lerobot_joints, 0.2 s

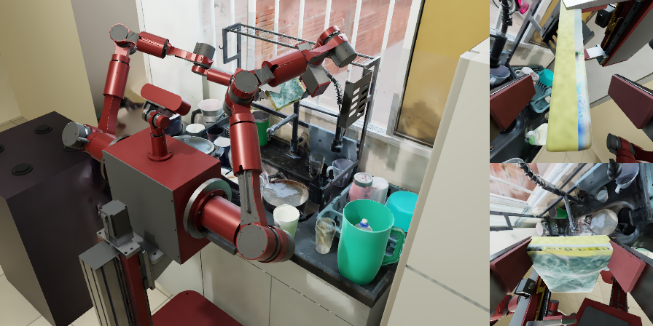R joints 48 126 -137 -65 -92 87 7, 530 -112 506, 32 50 -80, -26 -77 -59, 72. L joints -52 74 32 -99 96 8 80, 473 -60 480, 37 -91 -17, -58 -37 72, 85. Camera -634 -850 1125, 63 53 -56, 64 -76 0
{"right_j1.pos": 48.1, "right_j2.pos": 126.1, "right_j3.pos": -137.0, "right_j4.pos": -64.6, "right_j5.pos": -92.2, "right_j6.pos": 86.8, "right_j7.pos": 6.6, "right_grip.pos": 78, "left_j1.pos": -52.2, "left_j2.pos": 74.2, "left_j3.pos": 31.6, "left_j4.pos": -98.6, "left_j5.pos": 95.7, "left_j6.pos": 7.7, "left_j7.pos": 79.8, "left_grip.pos": 93}

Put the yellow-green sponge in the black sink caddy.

{"right_j1.pos": 48.1, "right_j2.pos": 126.1, "right_j3.pos": -137.0, "right_j4.pos": -64.6, "right_j5.pos": -92.2, "right_j6.pos": 86.8, "right_j7.pos": 6.6, "right_grip.pos": 71, "left_j1.pos": -52.2, "left_j2.pos": 74.2, "left_j3.pos": 31.6, "left_j4.pos": -98.6, "left_j5.pos": 95.7, "left_j6.pos": 7.7, "left_j7.pos": 79.8, "left_grip.pos": 49}
